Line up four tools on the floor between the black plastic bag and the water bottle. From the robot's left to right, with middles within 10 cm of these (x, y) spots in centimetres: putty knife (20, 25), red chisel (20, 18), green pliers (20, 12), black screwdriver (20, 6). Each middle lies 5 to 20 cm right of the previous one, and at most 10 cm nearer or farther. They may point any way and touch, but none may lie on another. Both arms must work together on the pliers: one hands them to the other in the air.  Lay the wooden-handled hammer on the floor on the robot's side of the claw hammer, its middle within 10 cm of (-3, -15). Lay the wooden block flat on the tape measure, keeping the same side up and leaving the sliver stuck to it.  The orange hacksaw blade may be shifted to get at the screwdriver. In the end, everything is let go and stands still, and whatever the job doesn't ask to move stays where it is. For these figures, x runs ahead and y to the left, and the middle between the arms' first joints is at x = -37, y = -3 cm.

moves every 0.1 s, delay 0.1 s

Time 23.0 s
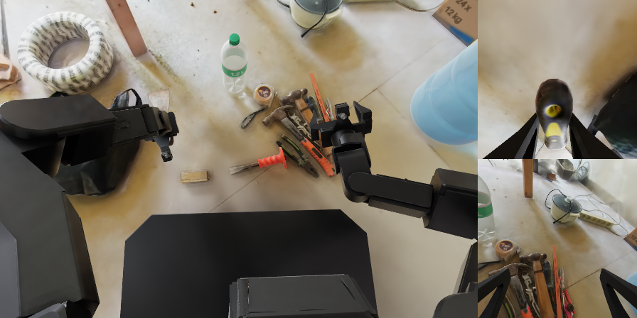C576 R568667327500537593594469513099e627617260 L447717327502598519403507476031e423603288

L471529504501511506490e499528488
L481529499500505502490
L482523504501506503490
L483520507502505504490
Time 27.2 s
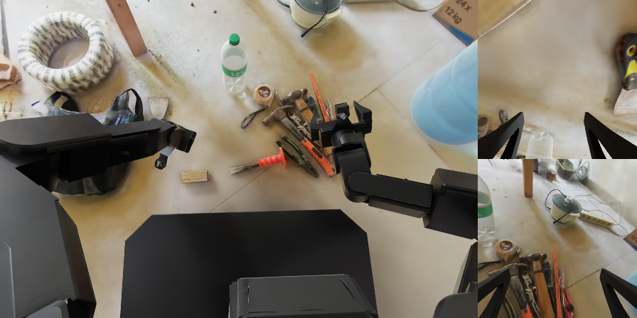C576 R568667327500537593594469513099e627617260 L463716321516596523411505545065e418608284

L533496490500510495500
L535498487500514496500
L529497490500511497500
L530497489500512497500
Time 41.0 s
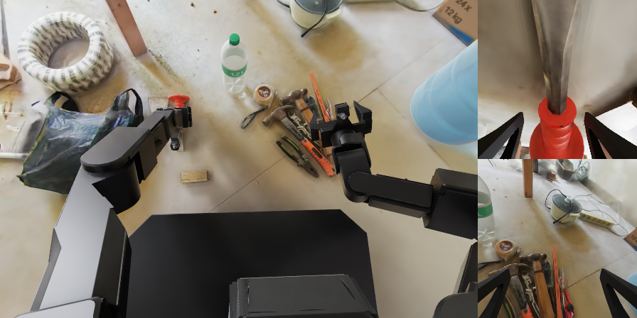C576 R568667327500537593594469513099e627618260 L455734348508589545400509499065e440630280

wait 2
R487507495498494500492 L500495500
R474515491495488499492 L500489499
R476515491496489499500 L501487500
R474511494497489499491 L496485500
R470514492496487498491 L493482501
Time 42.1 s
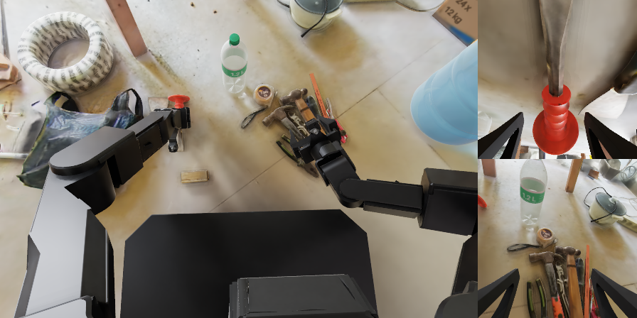C576 R548678318472548583585471545078e623619264 L453726344506589544400507498065e427626278

R479513496497491498500 L487471490501504500509
R477515494497490497500 L485471487501505501509
R475516494496489497500 L480468485501506501505
R484510498498493499500 L482478492501504501500
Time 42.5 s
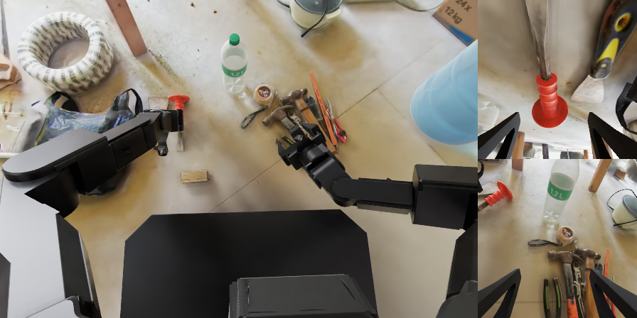C576 R539683314461554575576472559076e620619267 L448717338507590544400507503073e414619274

R487509500498494498500 L483478493502504501508
R482514496496491497500 L482475488502505502508
R475515494496489498500 L475469484501505502500
R484510498498494499500 L477478492501502502500
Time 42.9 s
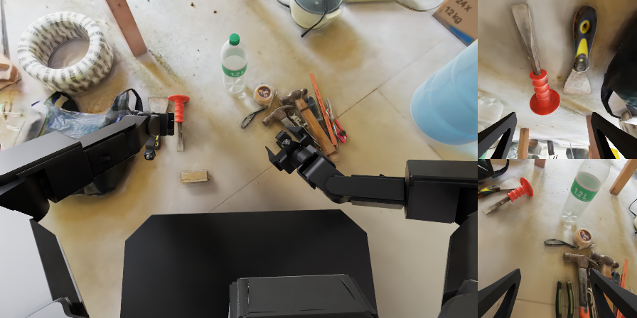C576 R531687311453557567567474570076e616620270 L442710333508589544400505509080e404613270

R488512498498495498500 L482478492502503502507
R482515495496491498500 L485475488501505502507
R475517493495489498500 L476469484501505502500
R485509499498494498500 L478478492502502502500
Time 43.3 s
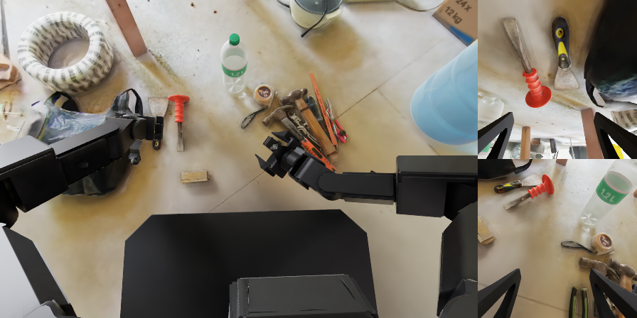C576 R523692308446561557557477579076e612621274 L435702328507589544401501513087e397606266

R484512499498494498500 L491489496
R478518494495489498500 L503495499
R476517495496490498500 L503495500
R476514498497491498500 L501496501
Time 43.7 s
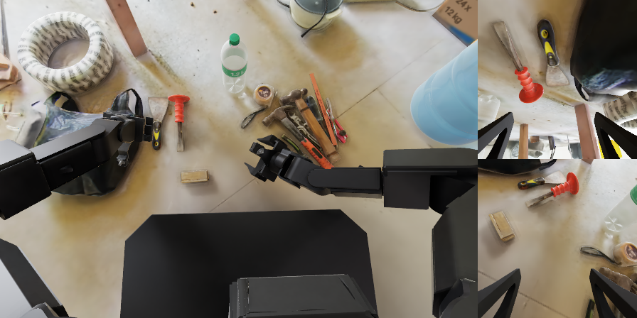C576 R514697304440565546546481587076e605622277 L430699326506589545401500513087e392603263

R475518495496488497500 L501496501
R477516497497490498500 L500496501
R476515498497490498500 L500497501
R476518496496489498500 L498498500
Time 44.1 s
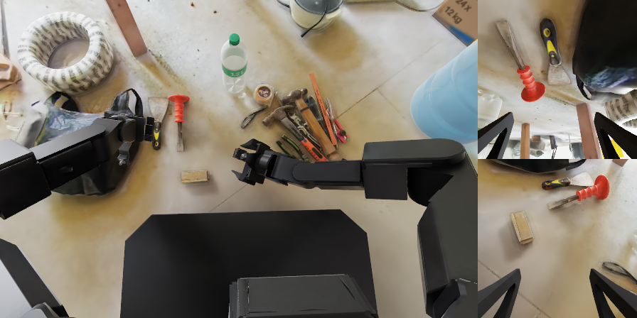C576 R504703299435569531530486594076e596623282 L431698327507589545401500514087e392602263

R478515499497491498500 L498499500
R477515498497491498500 L497499500
R475518496496489498500 L497500500
R477516499497490498500 L497500500
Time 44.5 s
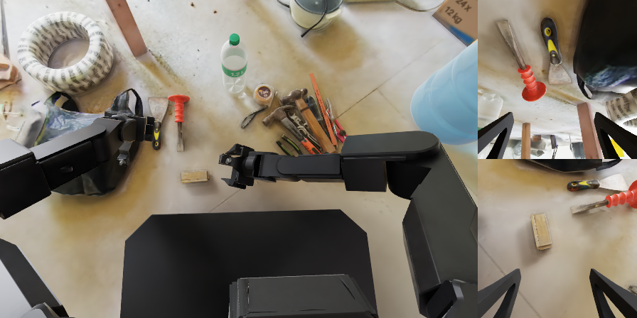C576 R494709294432572515514493599076e585624286 L431698327507589545401500514087e392602263

R477517500498491498500 L498500500
R480519501497492498500
R480520501498493498500
R485515502499495498500
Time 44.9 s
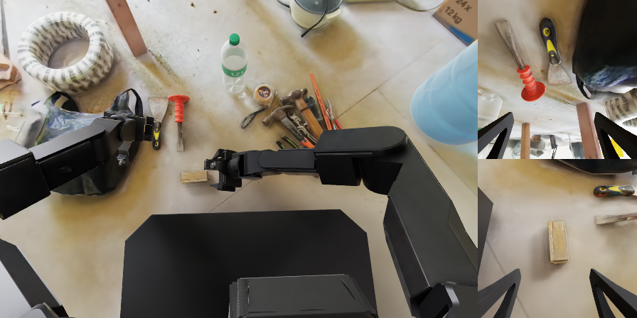C576 R484715291432573500499498600076e573626288 L431698327507589545401500514087e392602263

R493516502499497498500
R496517502
R497517501e489512492
R496516494499499499500e491513491
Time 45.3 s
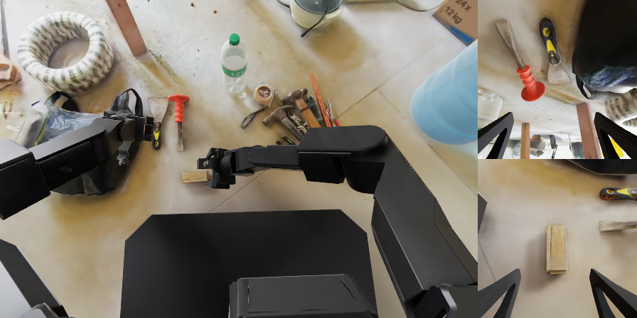C576 R480719292433574497494498600076e564627288 L431698327506589545401500514087e392602263

R495514492
R494510498
R494509499499499500500
R496511497
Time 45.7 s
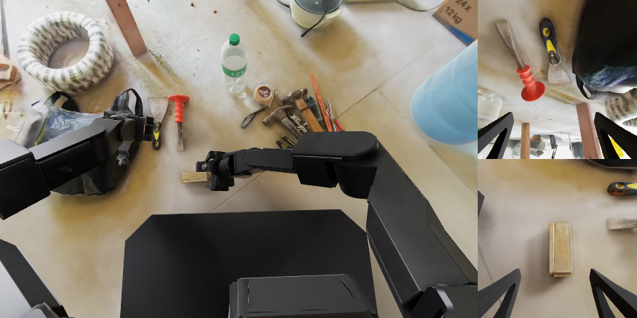C576 R479723291433574495492500600076e562629286 L431698327506589545401500514087e392602263

R496511497
R498508495
R499506494
R499505494
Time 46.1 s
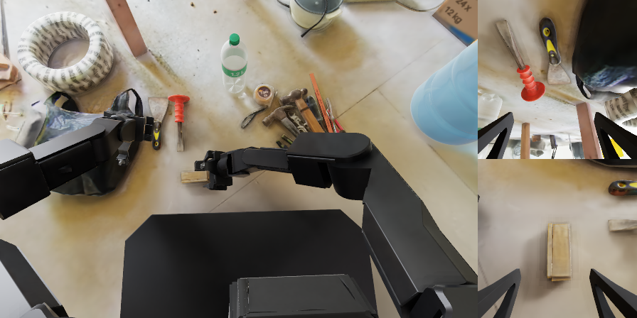C576 R478725292434575495492500600076e559630286 L431698327506589545401500514087e392602263

R499504495
R499504495
R499504495
R499503495
R498501497
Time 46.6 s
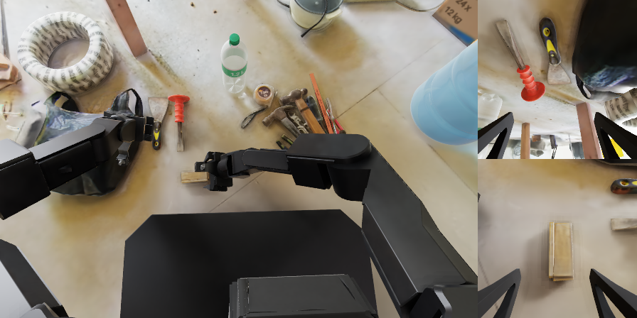C576 R478726291434575495492500600076e559630285 L431698327506589545401500514087e392602263

hold
hold
hold
hold
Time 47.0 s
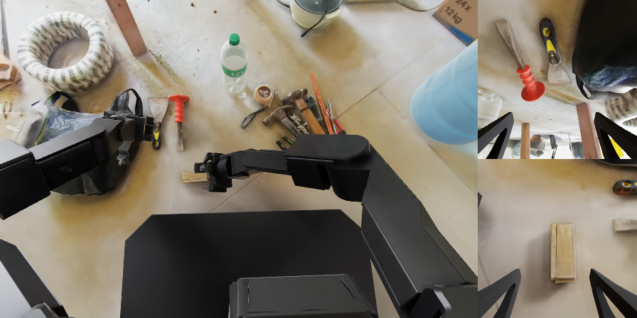C576 R478726290434574494492500600076e558631285 L431698327506589545401500514087e392602263

R501509504
R502517508
R503515509
R504514506
R502513504
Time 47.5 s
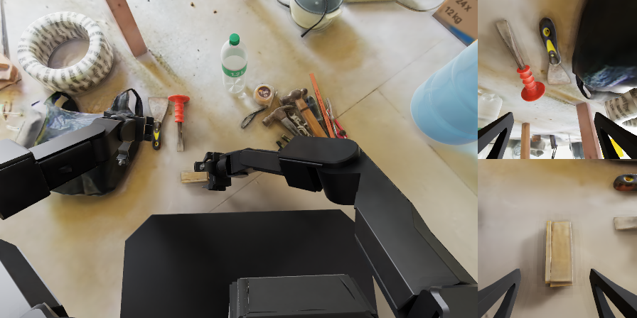C576 R477730292433574494492501600076e554633283 L431698327506589545401500514087e392602263

R500515503
R500511501e492508492
R501509502e496507493
R501507504499504500500
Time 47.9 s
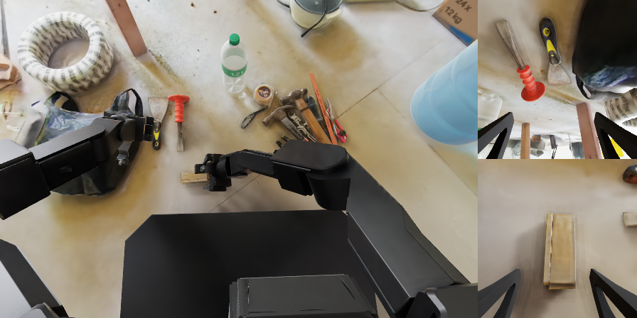C576 R477735292434575493490500600076e549635280 L431698327506589545401500514087e392602263

R499507504
R497506502
R498507502
R500505501
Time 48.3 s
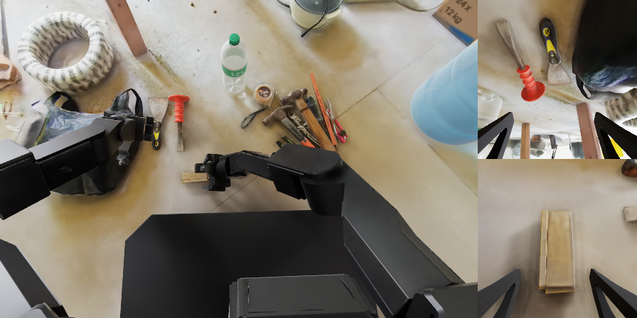C576 R476737292433574494493501600076e547637278 L431698327506589545401500514087e392602263

R502503502
R502501502
R502500501
hold
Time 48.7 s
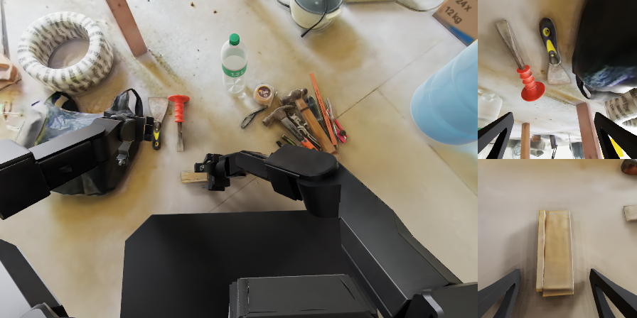C576 R476738293433574495493501600076e545637278 L431698327506589545401500514087e392602263

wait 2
R501500500500500500495
R500499500500499501495
R500500500500499500492
R501500501500500500492
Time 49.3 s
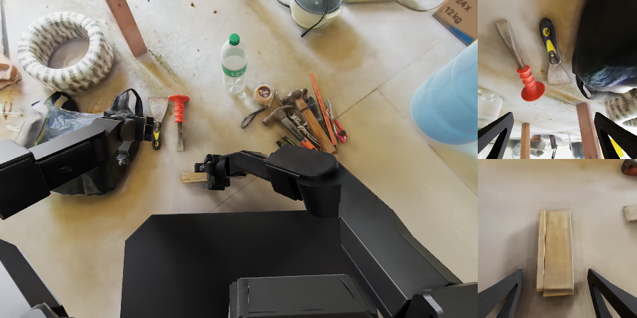C576 R476738293433574495493501600070e545637278 L431698327506589545401500514087e392602263

R501500501500500500492
R501500501500500500492
R500500502500500500492
R500500501500500500492
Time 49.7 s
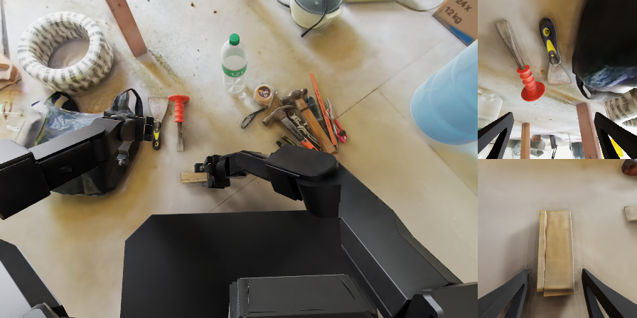C576 R476738293433574494493501600057e545637277 L431698327506589545401500514087e392602263

R500500502501501500492
R500500502501500500492
R500499499500500500492
R500500500500500500492
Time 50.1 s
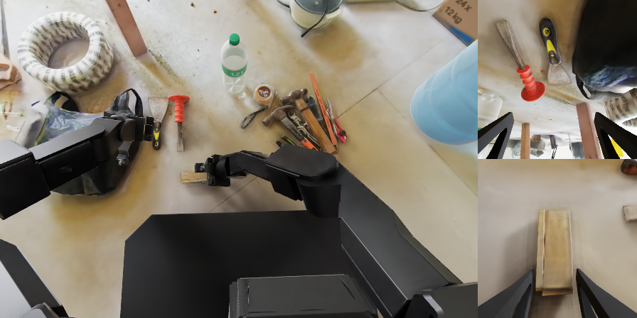C576 R476738293433574495493500600044e545637277 L431698327506589545401500514087e392602263

R499499500500500501492
R500500501500500500492
R500500500500500500492
R500500501500500500492
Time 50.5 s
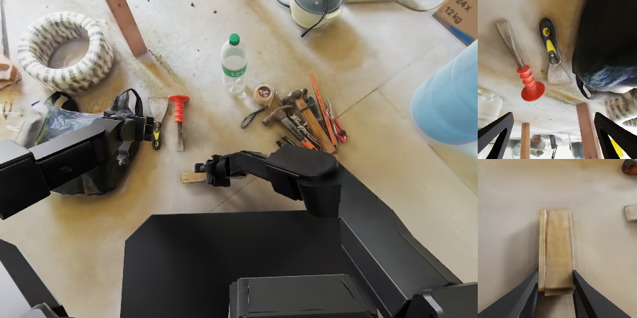C576 R476738293433574495493501600035e545637277 L431698327506589545401500514087e392602263

R500500500500500500495
R500500501500500500495
R500494503500500500506
R500489507
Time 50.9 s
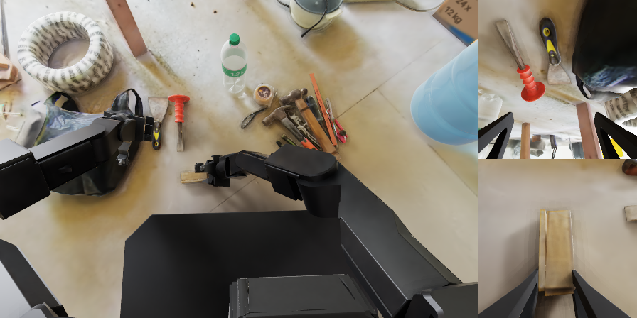C576 R476738293433574495493501600034e546637278 L431698327506589545401500514087e392602263

R500481506
R501477509
R499468506
R497463503
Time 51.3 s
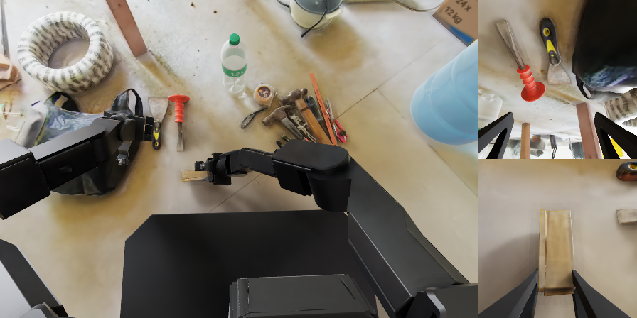C576 R477733294435575495493500600034e551634281 L431698327506589545401500514087e392602263

R494471499499499503500
R494485500
R497495500
R498497500
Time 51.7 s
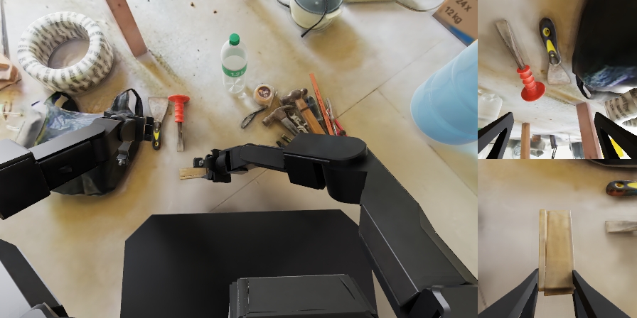C576 R477726294433574494492500600034e557631284 L431698327506589545401500514087e392602263

R498497500
R498497501
R499497501
R499497502
